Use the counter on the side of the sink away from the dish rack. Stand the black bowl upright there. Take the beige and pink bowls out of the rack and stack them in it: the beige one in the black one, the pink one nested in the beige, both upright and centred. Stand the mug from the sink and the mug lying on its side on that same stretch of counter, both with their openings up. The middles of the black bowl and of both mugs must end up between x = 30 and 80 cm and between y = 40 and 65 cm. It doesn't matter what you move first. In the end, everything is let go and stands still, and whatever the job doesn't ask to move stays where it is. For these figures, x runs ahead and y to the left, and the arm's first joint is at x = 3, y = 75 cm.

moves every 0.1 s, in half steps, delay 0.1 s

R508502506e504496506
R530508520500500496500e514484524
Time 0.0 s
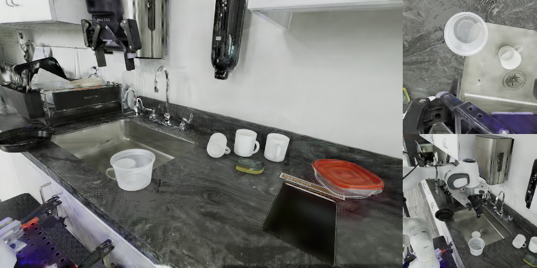C521 R447516376505599509409501542085e374453272

R566518543500498489500e530468551
R610532569499498482500e550452584
R650550586497494477500e573438620
R680570602496492474500e594434652
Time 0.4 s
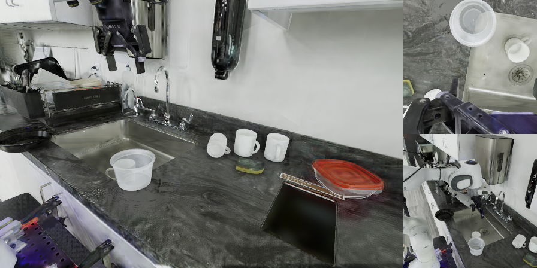C521 R456520383512599510410507542085e379448280

R698590615493486473500e615440678
R705610620493482471500e630456694
R701628618491478472500e641476699
R689642613493474473500e643500695
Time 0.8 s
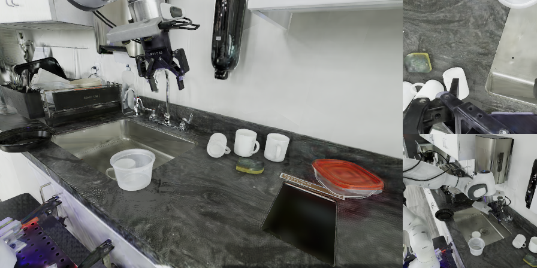C521 R482535398526596511409521536085e393442301

R669648602492472474500e640520683
R646644589495472478500e628536664
R620630575496472481500e612546637
R593606561496476485500e590546608
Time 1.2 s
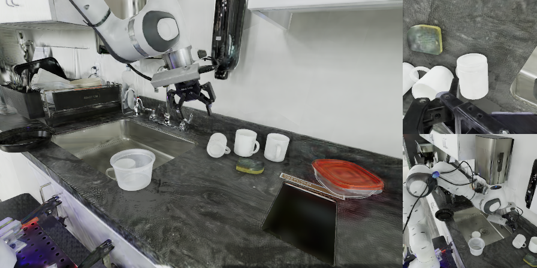C521 R500555410534593512408530526085e409443322

R570568544499482488500e561536573
R548530530500488491500e537524540
R536502518501492492500
R526488511501494494500
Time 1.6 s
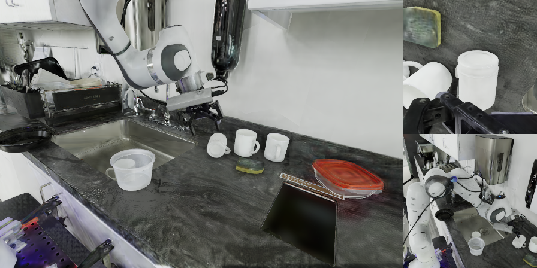C521 R508569415536592513408534518085e418448334

R521484507501494494500
R517486506500494496500
R515488505500494496500
R514490504
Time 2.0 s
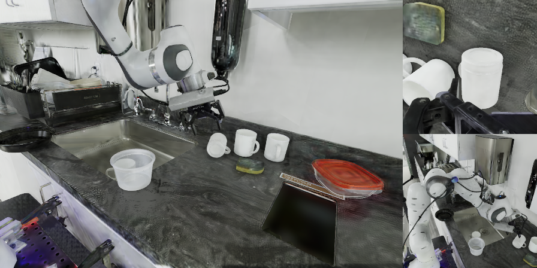C521 R509568416537592513408535517085e419448335

R509494504
R503498503
hold
R498502504
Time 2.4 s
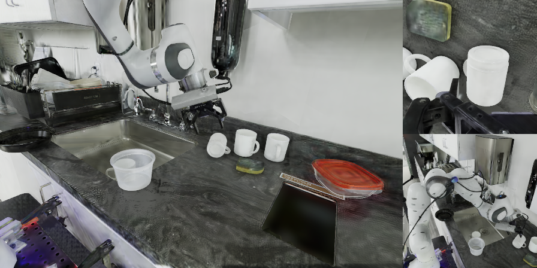C521 R511566416538591514408536516085e419448334

hold
hold
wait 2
R510518507493504501500
R518536514486508502500
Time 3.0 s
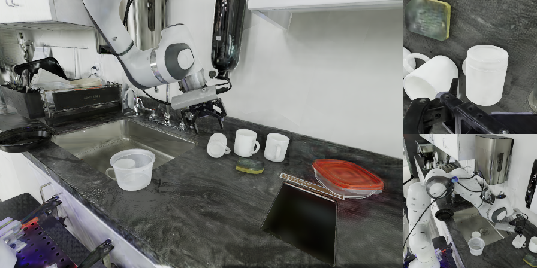C521 R511567416538591514408536516085e419449335

R526554520479512504500
R528564526476514505500
R523550523481512504500
R523546521481512503500
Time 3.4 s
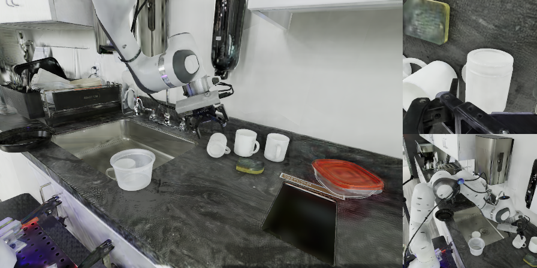C521 R514575419536593505408535515085e424453342

R521538516481512503500
R520532513481512503500
R513520510484510502500
R511516509487510501500
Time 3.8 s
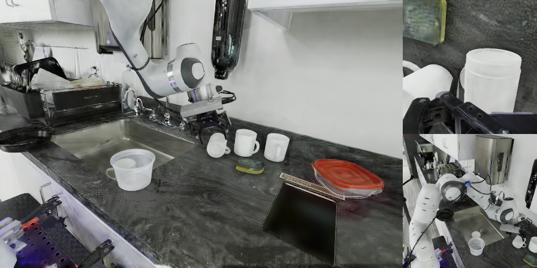C521 R517581421535594498408535515085e428458348

R508512506487510501500
R507512503487510501500
R504508502489510500500
R504508502489510500500
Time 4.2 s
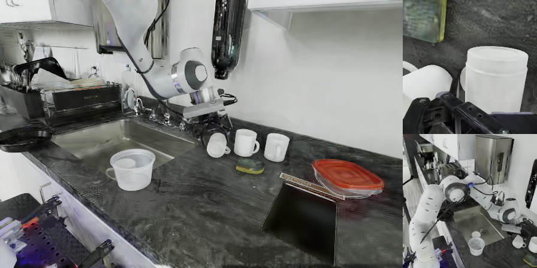C521 R519583423534594494408535515085e429461351

R504508502489510500500
R505510502487510501500
R504506502489508500500
R502502501491508500500
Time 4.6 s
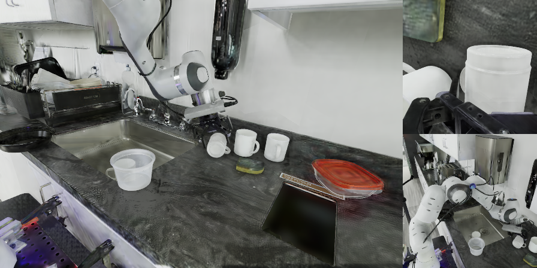C521 R520585423534594490408535515085e430463353

R499498497494506499500
R498494495494506499500
R494494493494506499500
R494492493494506499500
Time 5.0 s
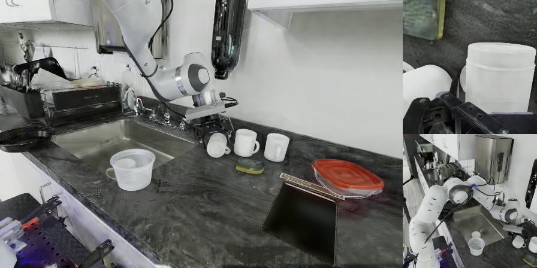C521 R520586424534593489408535515085e431465355

R495494496496506498500
R497496497
R499498497
hold
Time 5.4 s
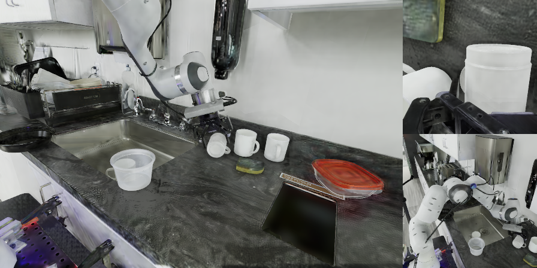C521 R520585424534593486408536517085e430465355

hold
hold
hold
hold
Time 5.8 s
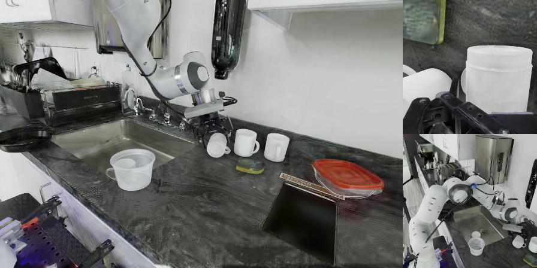C521 R520585423534593486408536517085e430465355

hold
R497500501500500500460
R497500501500500500460
R497500501500500500460
R498500499500500500460
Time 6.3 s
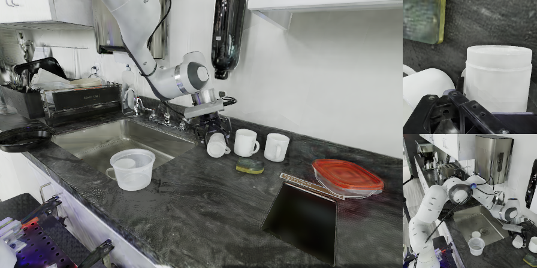C521 R520585423534593486408536517071e430465355

R498500499499500502460
R498500499499500502460
R495482491505496494460
R491466485511494485490
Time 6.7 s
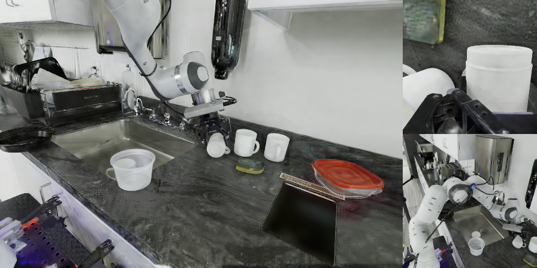C521 R520585423534593486408536517068e429464355

R486444476518490475490
R477426468522486470490
R469418462524484471490
R461418461525484474490
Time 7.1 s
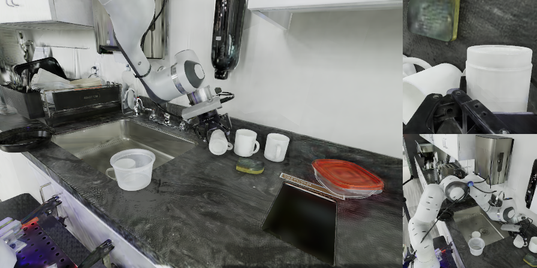C521 R521580422546588492413547516068e426461352

R462440468520488485490
R464462477514492493490
R471480487511496500490
R477488497508496501490
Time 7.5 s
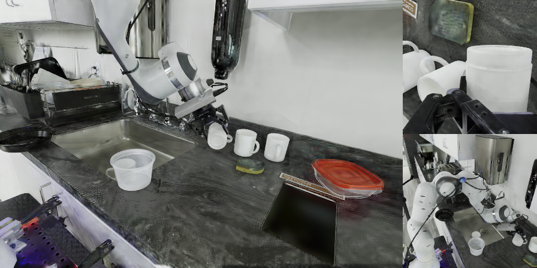C521 R519572418555584500417554515068e421454346

R485490500508496501490
R487490501506496501490
R490488498506496501490
R493490497
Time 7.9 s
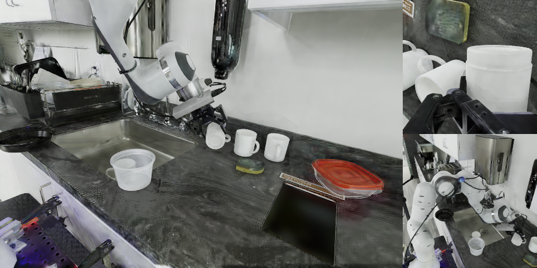C521 R517572418554584502417553516068e420453344

R495492498
R498496499
hold
hold
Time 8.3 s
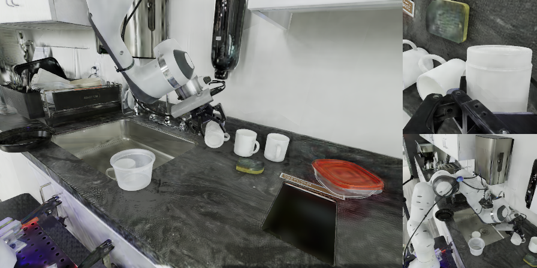C521 R516571417554584504417553516068e419452343

R504504502
R504504502
R504504502
R504504502
R504504502
R504504502
R504504502
R503502503506510492490
R502502505514520484490
R501500507521530478490
R499502508526534476490
